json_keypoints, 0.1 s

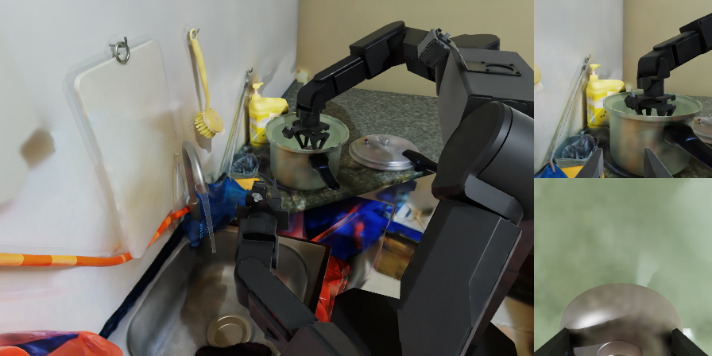R 344 -321 83, -8 5 -100, 82 -56 -9, 55. L 359 80 219, 18 -95 26, -98 -19 1, 24. Camera 173 662 656, 25 -78 -57, -95 -31 0
{"right": {"points": [353.2, -326.7, 202.8, 313.0, -299.9, 86.8, 374.7, -341.8, 79.9]}, "left": {"points": [337.0, 194.1, 188.5, 337.5, 76.1, 219.2, 381.0, 84.5, 219.0]}}

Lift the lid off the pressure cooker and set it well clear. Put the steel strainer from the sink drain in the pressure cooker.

{"right": {"points": [353.4, -325.8, 169.5, 312.7, -301.7, 53.9, 369.9, -340.8, 46.6]}, "left": {"points": [336.6, 195.1, 189.5, 337.4, 76.7, 219.2, 381.2, 85.3, 218.9]}}
